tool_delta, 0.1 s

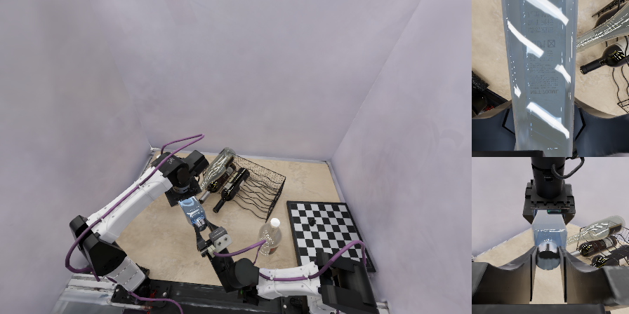R -96 587 262, -55 -26 80, 83 0 56, 33. L -178 626 384, -26 88 39, 83 0 55, 60. Camera 873, 2 72 70, 100 -3 0

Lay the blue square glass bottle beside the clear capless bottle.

R501499501501500499467 L499498501501500500460
